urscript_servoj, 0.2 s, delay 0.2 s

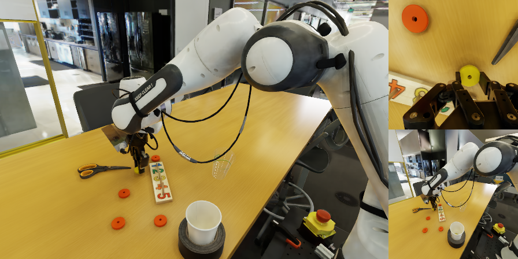R joints 13 39 -5 -92 3 131 108, 689 104 23, 1 1 -100, 98 -20 1, 37. Camera 112 459 516, 59 -68 -44, -74 -67 5
servoj([0.2203, 0.6756, -0.0858, -1.6011, 0.0510, 2.2839, 1.8838])
rq_move(149)

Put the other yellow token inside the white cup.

servoj([0.2569, 0.3661, -0.0823, -1.8827, 0.0128, 2.2502, 1.8265])
rq_move(254)
